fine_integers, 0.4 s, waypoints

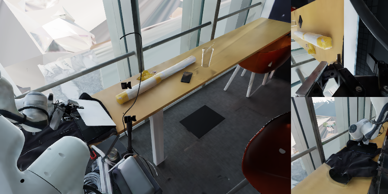R 572 -172 123, 2 -78 -63, -1 63 -78, 58. Camera -299 -121 863, 65 -39 -66, -57 -82 -7
57198,-17197,12294,-323,28205,-13499,5752

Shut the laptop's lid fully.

57183,-17280,12293,-319,28131,-13769,3008
